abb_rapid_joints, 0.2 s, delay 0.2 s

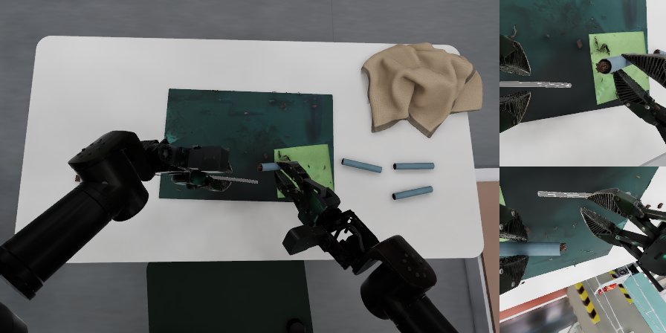R joints 9 -36 28 -93 31 -1 4, 429 -159 84, 76 44 -48, 63 -29 72, 17. L joints -50 17 -82 -53 12 6 -48, 427 -33 35, -10 -56 -82, -98 18 -1, 21. Camera 308 -34 850, 17 -7 -98, -10 -99 5
T_ROB_R: MoveAbsJ [9.1,-36.3,27.7,-93.4,31.1,-1.3,3.8], vmax, fine, tool0;
T_ROB_R: g_MoveTo 16.9;
T_ROB_L: MoveAbsJ [-50.1,16.6,-81.7,-53.4,11.5,6.3,-47.9], vmax, fine, tool0;
T_ROB_L: g_MoveTo 21.3;

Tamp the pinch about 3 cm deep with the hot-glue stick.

T_ROB_R: g_MoveTo 10.3;
T_ROB_L: MoveAbsJ [-49.6,12.8,-82.0,-45.3,10.8,1.0,-48.4], vmax, fine, tool0;
T_ROB_L: g_MoveTo 21.8;
